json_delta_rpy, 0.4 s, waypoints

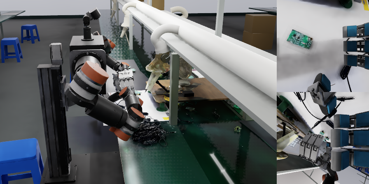R 149 68 67, 72 69 -9, 69 -72 0, 0, tips -98 -73 130, -84 -88 118, -50 -88 91, -26 -102 86. L 220 284 71, 13 1 -99, 44 -90 5, 46, tips -101 63 137, -104 124 139, -76 137 136, -47 147 130. Camera 42 -1768 838, 13 93 -34, 99 -14 0

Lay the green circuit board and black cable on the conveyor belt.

{"right": {"position": {"x": 0.1, "y": -0.8, "z": -0.2}, "rotation": {"roll": -0.2, "pitch": -0.4, "yaw": 0.0}, "thumb": {"thumb_x": 0.1, "thumb_y": 0.4, "thumb_z": 0.2}, "index": {"index_x": 0.1, "index_y": 0.2, "index_z": -0.2}, "middle": {"middle_x": -0.1, "middle_y": -0.1, "middle_z": 0.2}}, "left": {"position": {"x": 16.2, "y": 20.5, "z": -1.6}, "rotation": {"roll": 0.8, "pitch": -0.1, "yaw": 3.7}, "grip": 0.36, "thumb": {"thumb_x": 0.1, "thumb_y": 0.6, "thumb_z": -0.3}, "index": {"index_x": -0.7, "index_y": 1.2, "index_z": 0.4}, "middle": {"middle_x": -0.7, "middle_y": 1.2, "middle_z": 0.5}, "ring": {"ring_x": -0.6, "ring_y": 1.1, "ring_z": 0.6}}}
